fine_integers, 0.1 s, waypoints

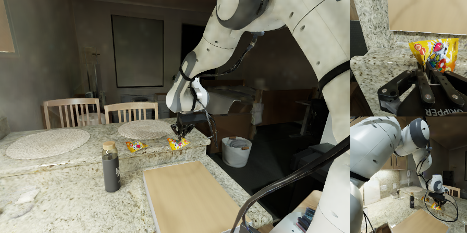R 669 -120 58, 20 -6 -98, 23 97 -1, 15. Camera -4 403 443, 78 -55 -30, -57 -82 2
66890,-11951,5837,3301,29112,-547,1512

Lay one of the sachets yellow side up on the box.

56729,-11859,5669,7271,28496,-868,11
